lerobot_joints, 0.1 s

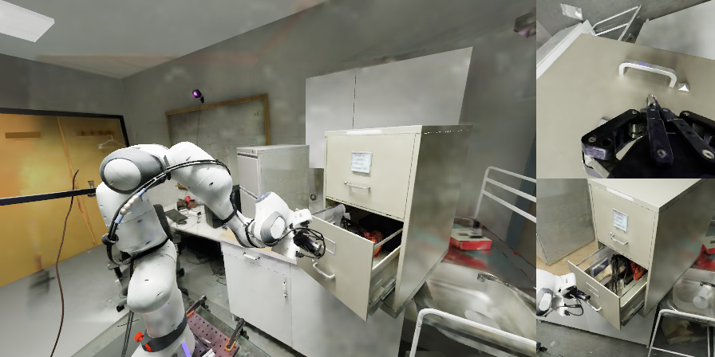R joints -33 -9 -14 -148 -43 178 13, 423 -374 284, 42 -45 -79, 39 88 -29, 0. Camera -200 -558 756, 82 53 -23, 54 -84 -5
{"j1.pos": -33.1, "j2.pos": -8.8, "j3.pos": -14.4, "j4.pos": -148.5, "j5.pos": -42.9, "j6.pos": 177.9, "j7.pos": 13.4, "grip.pos": 0}

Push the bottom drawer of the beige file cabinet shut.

{"j1.pos": -33.5, "j2.pos": -8.6, "j3.pos": -14.2, "j4.pos": -148.3, "j5.pos": -43.5, "j6.pos": 178.0, "j7.pos": 13.8, "grip.pos": 0}
